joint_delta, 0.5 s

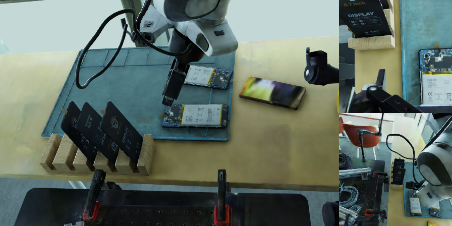R joints 19 28 -29 -119 45 122 52, 525 6 134, -14 43 -89, 99 0 -15, 88. Camera -4 -198 714, 61 25 -75, 17 -97 -19

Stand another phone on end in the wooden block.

R341644572605649418305500
